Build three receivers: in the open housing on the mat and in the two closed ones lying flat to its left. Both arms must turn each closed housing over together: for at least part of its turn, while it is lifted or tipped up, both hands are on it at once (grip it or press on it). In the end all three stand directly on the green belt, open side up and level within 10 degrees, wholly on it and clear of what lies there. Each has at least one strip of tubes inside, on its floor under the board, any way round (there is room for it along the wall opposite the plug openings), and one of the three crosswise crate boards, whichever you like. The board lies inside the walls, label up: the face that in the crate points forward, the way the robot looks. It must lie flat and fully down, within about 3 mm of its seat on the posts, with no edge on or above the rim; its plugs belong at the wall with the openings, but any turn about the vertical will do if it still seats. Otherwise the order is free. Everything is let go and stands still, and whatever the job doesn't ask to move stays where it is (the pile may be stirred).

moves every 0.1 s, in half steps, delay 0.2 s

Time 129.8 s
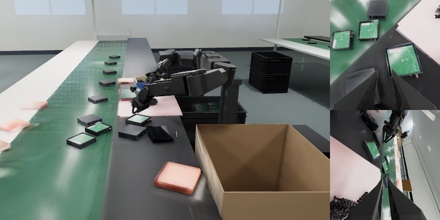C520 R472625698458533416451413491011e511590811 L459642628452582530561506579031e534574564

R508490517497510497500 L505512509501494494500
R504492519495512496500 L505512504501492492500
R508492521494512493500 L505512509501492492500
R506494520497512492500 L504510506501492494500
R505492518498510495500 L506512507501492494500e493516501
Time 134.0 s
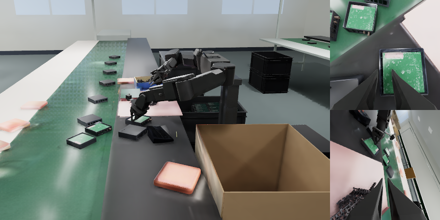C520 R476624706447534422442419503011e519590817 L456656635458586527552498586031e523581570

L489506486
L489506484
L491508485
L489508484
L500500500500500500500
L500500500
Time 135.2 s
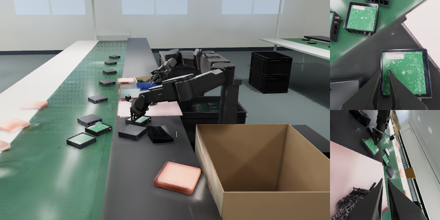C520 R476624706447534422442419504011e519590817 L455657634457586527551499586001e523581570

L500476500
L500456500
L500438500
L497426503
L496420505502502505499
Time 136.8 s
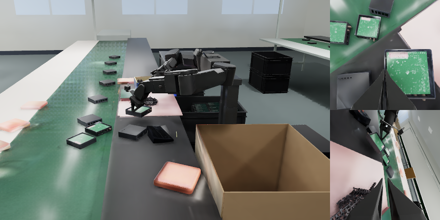C520 R476624706447534422442419504011e519590817 L455642634457586526551499586002e526574569

hold
hold
L486500472500486500499
L472500444500470500499
L475500452499476502499
L469498447499474502499
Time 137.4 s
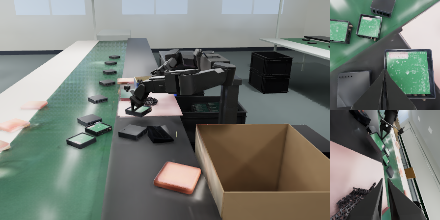C520 R476624706447534422442419504011e519590817 L454642630456587523544499590002e527574568

L465500436500468500499
L469500447499474502499
L470502441499472502499
L468506435498466499499
L472506446500474500499
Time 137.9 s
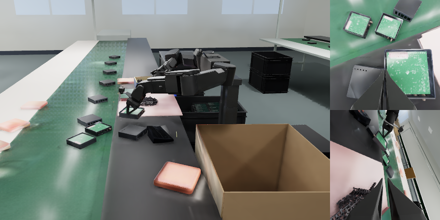C520 R476624706447534422442419504011e519590817 L448641619451586513524499597002e528575567

L469506447500474500499e496516500
L469508438501468498499
L473512447498474499499
L473512447498474499499
L470512441501468498499
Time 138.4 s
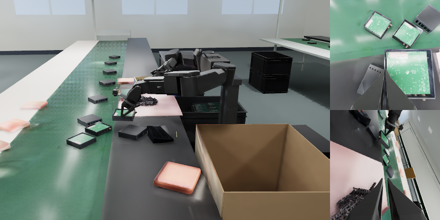C520 R476624706447534422442419504011e519590817 L442640605449586500499500600002e528576567

L473512453501476498499
L469510451498476499499
L467510446498470499499
L471512457498476499499
L471512452501474498499
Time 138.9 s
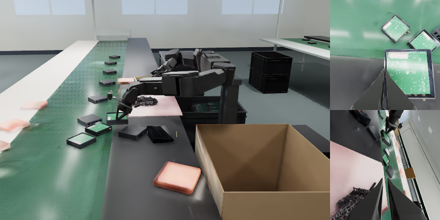C520 R476624706447534422442419504011e519590817 L436640593450586489477500597002e526577568

L469514442501468498499
L472512455498476499499
L474510451498474499499
L469512442501468498499
L472512455501476498499
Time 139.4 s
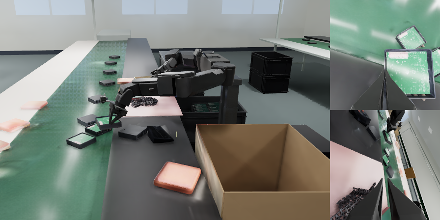C520 R476624706447534422442419504011e519590817 L431640582453586479457499590002e521578571

L474512449498472499499
L472514439499466497499e464524528
L476514456499476497499e469524526
L475524454498474499499
L476536441498468499499
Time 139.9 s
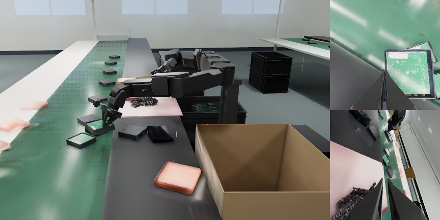C520 R476624706447534422442419504011e519590817 L425640570459586469438499579002e515580576

L478536451498472499499
L489554465499482497499
L491568470501486498499
L496564481500488496499
L501566492500494496499
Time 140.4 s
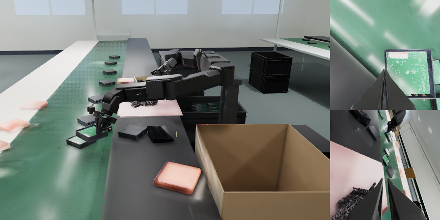C520 R476624706447534422442419504011e519590817 L420647560464585462426498567002e509586582

L498558499
L503556499
L504560500
L503550503
L501540503
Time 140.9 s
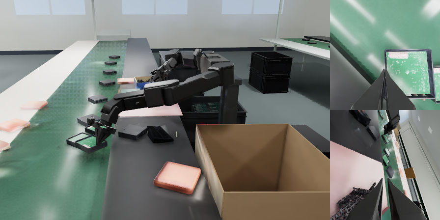C520 R476624706447534422442419504011e519590817 L420659559466586462425499566002e507592585

L501534503
L502528501
L504528502
L501528503
L502530505
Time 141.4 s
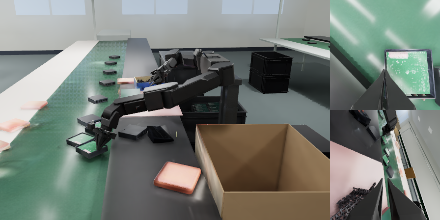C520 R476624706447534422442419504011e519590817 L420663559466586462424499565002e506596586

L502532505
L503528503
L502522501
L502516501
L501514503
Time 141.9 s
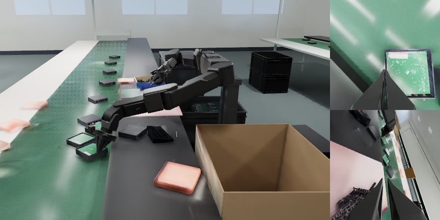C520 R476624706447534422442419504011e519590817 L420667559466586462424499565002e505597587

L503516503
L503514503
L503512503
L502506501
hold
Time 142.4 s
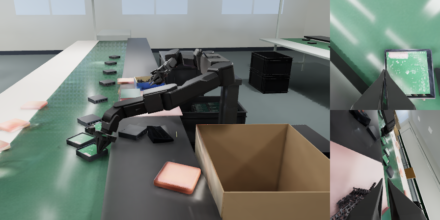C520 R476624706447534422442419504011e519590817 L420668559466586462424499565002e505598587

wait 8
L500502500500500500519
L500502500500500500519
L500502500500500500515
hold
hold
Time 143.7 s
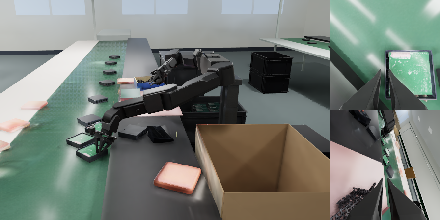C520 R476624706447534422442419504011e519590817 L420668559466586461424500565019e505598588

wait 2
L498476504
L498452505
L503410508
L506372507
L516356503498510505500
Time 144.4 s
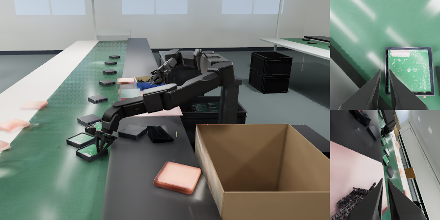C520 R476624706447534422442419504011e519590817 L421665562469588463423501564019e506595586

L526366511497518501500
L531412523497532497500
L531442529498540495500
L536474523500540491500
L534480517499538493500e548488460
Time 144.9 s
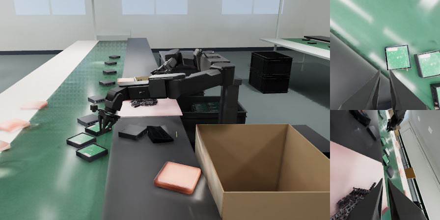C520 R476624706447534422442419504011e519590817 L427642567466589469436502577019e515581577

L530482516501538494500e545492463
L530490522505538494500
L531492518501536494500
L531488514498536495500
L529484513501536494500
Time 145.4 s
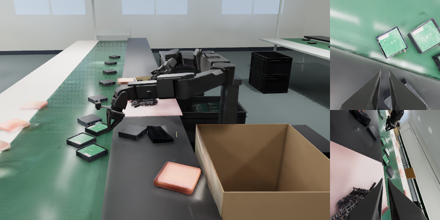C520 R476624706447534422442419504011e519590817 L434643573466592483467505594019e524579569

L529486513501536494500
L530488511500536496500
L532490512501536494500
L530488511499534493500
L527488512500534496500
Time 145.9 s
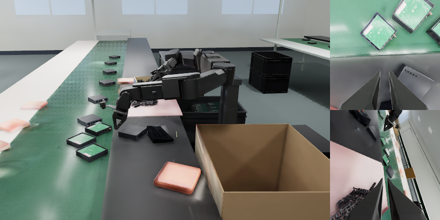C520 R476624706447534422442419504011e519590817 L441645579471596497502504600019e529578566

L526486511500532496500
L524488504500526496500
L517486501499522497500
L510484493499510502500
L508484488499506502500
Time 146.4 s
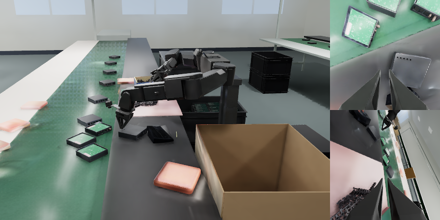C520 R476624706447534422442419504011e519590817 L447646585478597506531501595019e531578564

L510486491498510499500
L511486494498512499500
L510486493498512499500
L507486490497510501500
L502484486
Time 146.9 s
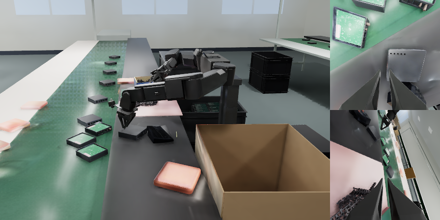C520 R476624706447534422442419504011e519590817 L450646588482598510543499590019e531578564

L499482482
L497482481
L499482482
L499484482
L499484482
L499488487
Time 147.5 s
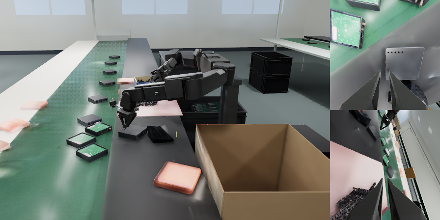C520 R476624706447534422442419504011e519590817 L450646588482598509545500589019e532578564

L499494493
L499498497
hold
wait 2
L500524491502502501480
L498548484502504501480
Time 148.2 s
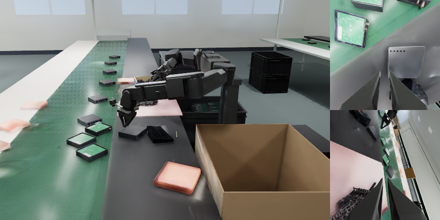C520 R476624706447534422442419504011e519590817 L450645586481598509544501590019e532577564

L504564482500500496493
L509574489499498493500
L505564502
L504558506
L509542519
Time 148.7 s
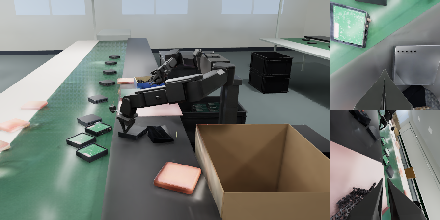C520 R476624706447534422442419504011e519590817 L449654582479597509544501590000e531580564

L512526532
L518512552502502496500
L527512567503500497500
L532510580503498497500
L539508581503494497500
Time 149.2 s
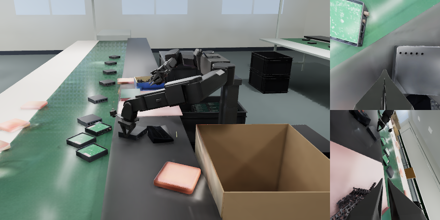C520 R476624706447534422442419504011e519590817 L451658586479598506540502592000e531582564

L538506587506496496500
L539506590506496496500
L526506564e498514499
L524504565505504498500e495514502
L520508559504496500500
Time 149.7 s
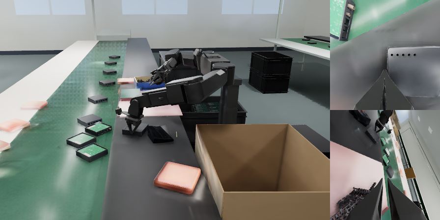C520 R476624706447534422442419504011e519590817 L457659597479598504530502595000e532582564

L524512563503500497500
L521514555504506495500
L518512554504504495500
L516510549504500495500
L517510551504504495500
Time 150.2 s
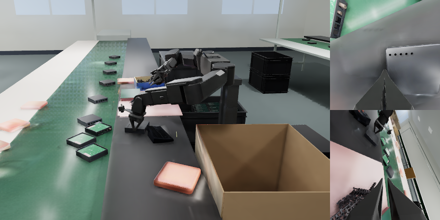C520 R476624706447534422442419504011e519590817 L459658604478598502523503597000e531583564

L515510550504506495500
L516512547506504496500
L515512544506502496500
L518512543504504495500
L514510541503506497500
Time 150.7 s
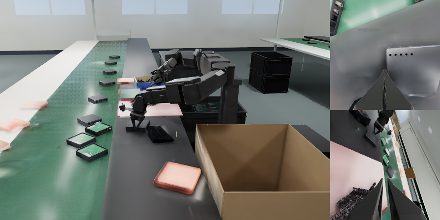C520 R476624706447534422442419504011e519590817 L460658608478598503520502598000e529583565

L512510536503506497500
L513512530504506495500
L512512527504506495500
L512512527504504495500
L511510525503504497500
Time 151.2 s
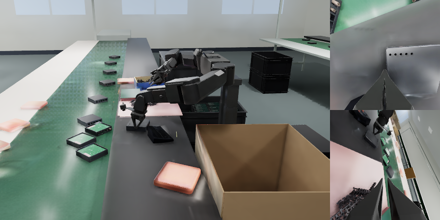C520 R476624706447534422442419504011e519590817 L460658610478597502520502598000e528584565

L508508521502506496500
L504504511
L500502504
hold
hold
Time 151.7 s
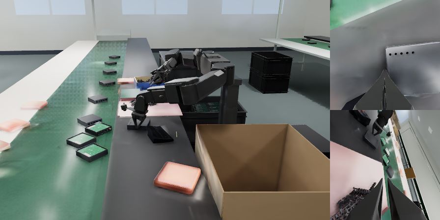C520 R476624706447534422442419504011e518590816 L462659613479598504522501597000e527584566

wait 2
R494508480500504485500 L498482495
R487514459500506470500 L498462490
R486508437499500467500 L493446486
R477506437499502467500 L488434484501498507500
R472508446500508465500 L489436480506502507500
R472508444500508465500 L492440479511508505500
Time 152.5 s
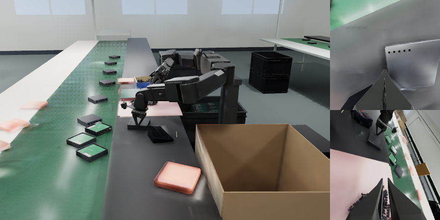C520 R476628698455548425423437505011e510590809 L462653613482598505523500597000e529582565

R473506442499506467500 L488448477515508505500
R472506444499506467500 L481456474517506505500
R470508445499508467500 L483466470517506505500
R471506443500508465500 L484470473517506505500
R472506444500508465500 L486474472518506504500
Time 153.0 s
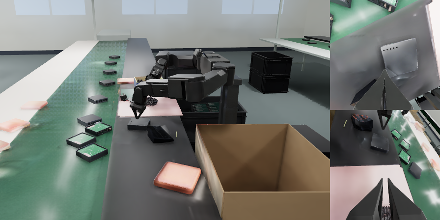C520 R473632685471562427406467510011e497591796 L462644614483596522537486592000e534580563

R471506443499508467500 L486478472518508504500
R471508443500508465500 L487486470519506502500
R471510443501508463500 L489492471518506499500
R471512443501508463500e469526438 L489498471517506501500
R472514444501508463500e473532438 L488502473517506501500
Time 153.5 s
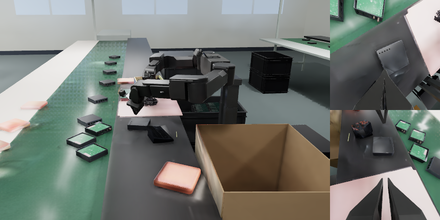C520 R469635672490570430401500515011e488593782 L460639614487590541550470582000e536581561

R476520441497510462500 L492514474518506499500
R476522441499510462500 L491520476517506501500
R475528438501508463500 L490530478517506501500
R474532440502508466500 L490534483518506499500
R480528456501508474500 L489530486512502499500
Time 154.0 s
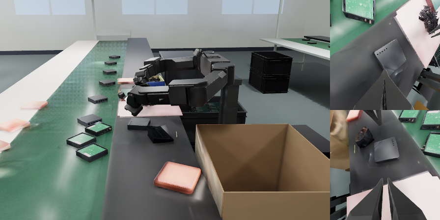C520 R466639659509571430407532520011e483598769 L460642612492582557559458569000e535586561

R483526469498506486500 L490526487506500501500
R489526475498504490500 L494518489506500501500
R491528476500502491500 L493518490
R499522473500500491500 L493518490503500499500
R498518479501502492500 L494514493
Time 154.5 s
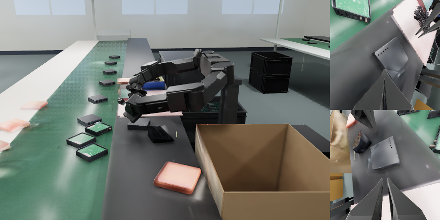C520 R463646652516570430413543523011e481603760 L459648612495577564561452563000e533590562

R498518486501502494500 L495512491502498501500
R499520487501502494500 L498510490
R500520485501500494500 L496510489502498501500
R502518481499500493500 L496512489502500501500e500518500
R500516485 L494510489e500518500
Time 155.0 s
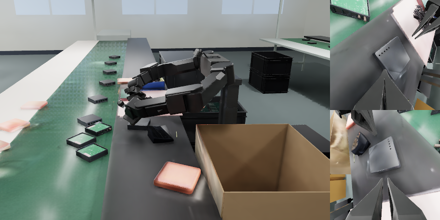C520 R462649650518569430415546524011e480605756 L460650612496575566563450560000e532592563

R502512490 L494506493
R502508495 L495502491
R502506495 L496502489
R503504493 L496502489
R503504493 L496502489
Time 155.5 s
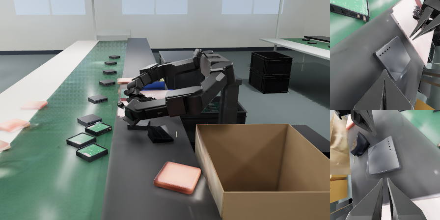C520 R462650649519569430416548524011e480606754 L459651612496574568563449559000e532594563

R502504495 L496500494
R503504497 L497500497
R500504500
hold
hold
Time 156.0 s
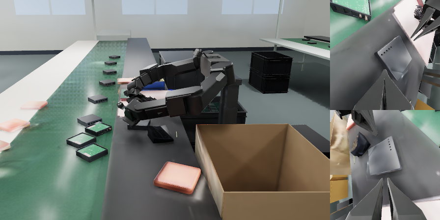C520 R462650648520568430416549524011e480607754 L459652611496574567562450560000e532594563

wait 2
R502514501500500500490 L498506499
R503526499500500500490 L497514497
R502538501 L499526497
R499540502 L503540499
R496536500 L505542502
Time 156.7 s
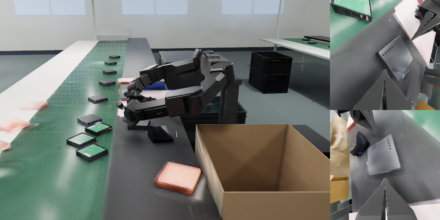C520 R463654648521568429417550524000e480609753 L458653610495575566563451560000e531595563

R495534498 L504540506
R494522489 L505526513
R495510482 L507516518
R494500480 L510506522
R492498483 L512504527
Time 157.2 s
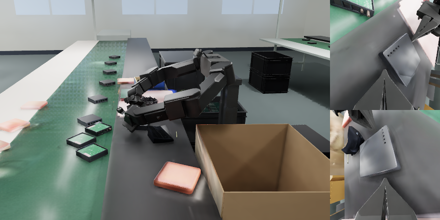C520 R463660646521568429417550524000e481612751 L457659611494575566562451561000e530598564

R490498487 L514502528
R490498489 L513502525
R490498487 L514502528
R493496486 L514502528
R495496487 L516502527503506497500
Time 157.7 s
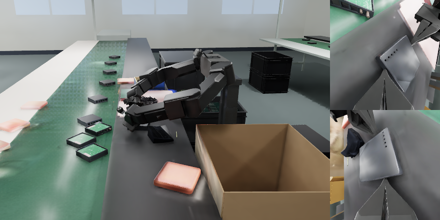C520 R462661643521568430417551524000e480612747 L457659614493575566561451563000e530598564

R497496488 L516500527503508497500
R499496488 L518500528503508499500
R499494488 L516500529504508500500
R499494488 L518500528505510498500
R499494488 L518500528504510500500
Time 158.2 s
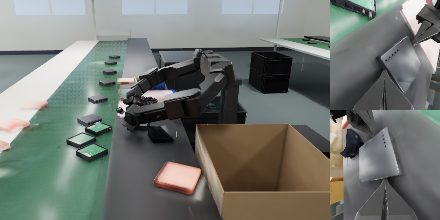C520 R462661642521568430417551524000e480612747 L457659613492575565560451564000e530598564

R499494488 L516502529503508499500
R499494488 L516502529503508499500
R500494489 L516500529505508498500
R500494489 L516500529505508498500
R499482488500496511500 L516490529505512504500
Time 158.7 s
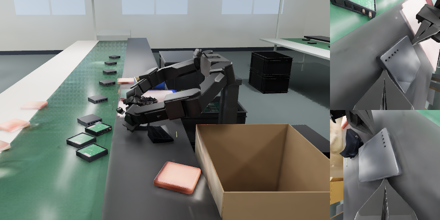C520 R461661642521568430417550524000e480612746 L457659613492575565560451564000e530598564

R498470490502496516500 L514480528504516511500
R499462488500494520500 L511474529504518515500
R506452487497490521500 L510470526504516515500
R500448489497488527500 L502464529505518524500
R494446493496484533500 L499462532503522532500
R494446495497484536500 L497458536505522533500
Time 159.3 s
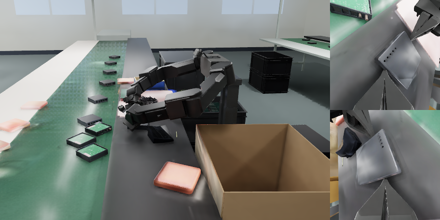C520 R459658643513573433411538524000e479608747 L457657613488575565570460559000e531597563

R494450495497484536500 L497460536503522532500
R498454495498482534500 L500460535503522532500
R498456495498484534500 L502462536503522532500
R496460498498482534500 L501466538503522532500
R495464502500480535500 L499468541501520531500
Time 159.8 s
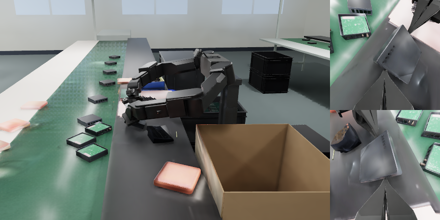C520 R454650644499575434402511514000e479600748 L453651614476572566585484549000e533597562

R489466504500482535500 L500476544502520529500
R489466504500482535500e500480511 L505480544500520529500
R492466503500482535500e501482512 L505484544498520530500
R493466501497482531500 L505482542498518530500
R490460502496482533500 L507482543498518530500
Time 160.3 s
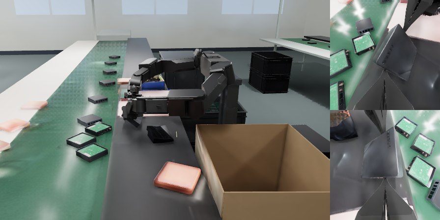C520 R451647646487575435401483500000e478595750 L449646617463566565591512539000e535599561

R492462503498482534500 L511486544496518529500
R499466502500482535500 L513488545496518529500
R501470503500482535500 L515488544496520529500
R504474500501480533500 L515488544494518528500
R504476502501480533500 L515488544491518529500
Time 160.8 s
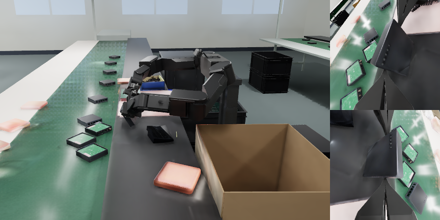C520 R446643649475570433411457488000e479591753 L446643619451560564587539530000e537601560

R505478502501482533500 L519490546491518529500
R507480503501482533500 L519490546492516527500
R508482501501482533500 L521492547490516526500
R508482501499482532500 L519494546488516527500
R511482500498482534500 L524496545488518527500
